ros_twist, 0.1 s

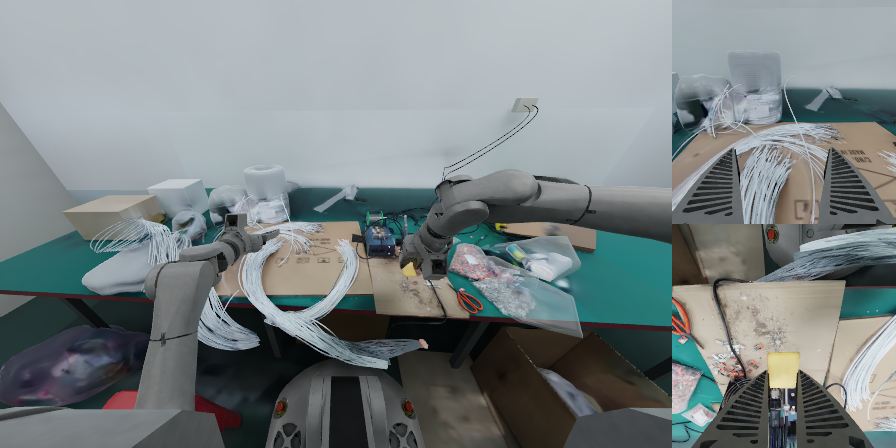R 360 -218 131, 46 -3 -89, 7 100 0, 35. L 499 318 180, 94 1 -35, 1 -100 0, 118. Base. Camera -118 23 573, 86 1 -50, 0 -100 -1

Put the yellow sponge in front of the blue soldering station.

right_twist: {linear: {x: -0.049, y: 0.121, z: -0.163}, angular: {x: -0.02, y: 0.30, z: 0.14}}
right_gripper: {position: 0.029}
left_twist: {linear: {x: 0.000, y: 0.000, z: 0.000}, angular: {x: 0.00, y: 0.00, z: 0.00}}
left_gripper: {position: 0.118}
cmd_vel: {linear: {x: 0.000, y: 0.000}, angular: {z: 0.00}}
